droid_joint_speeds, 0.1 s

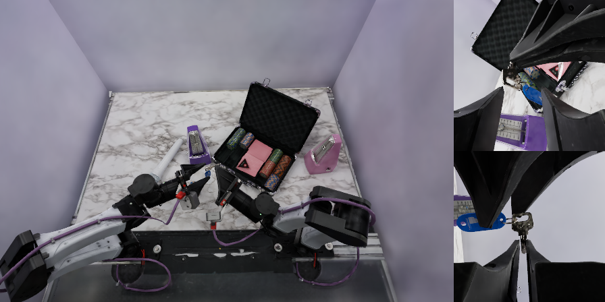R joints 66 83 12 84 11 -99, 205 -9 223, 57 80 22, -20 -12 97, 7. L joints -50 52 20 31 17 46, 202 31 212, 39 -92 -3, -66 -25 -71, 44. Camera -124 -47 905, 50 1 -86, -2 -100 -2

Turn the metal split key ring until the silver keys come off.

[0.00, 0.00, 0.00, 0.00, 0.00, 0.00, 1.00, -0.02, -0.01, -0.01, -0.01, -0.02, 0.00, 0.49]
